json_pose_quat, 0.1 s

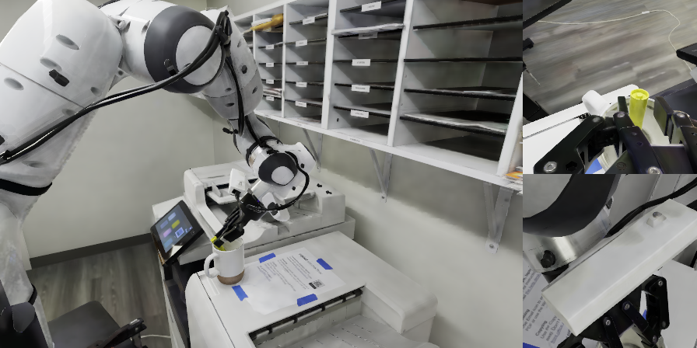R 492 144 128, -49 50 -71, 71 70 0, 33. Camera -6 -462 586, 70 63 -33, 66 -75 -1
{"arm": {"position": [0.492, 0.144, 0.128], "rotation": [0.352, -0.356, -0.853, -0.149], "gripper": 0.033}}

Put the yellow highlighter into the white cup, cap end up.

{"arm": {"position": [0.491, 0.144, 0.132], "rotation": [0.352, -0.355, -0.853, -0.148], "gripper": 0.034}}
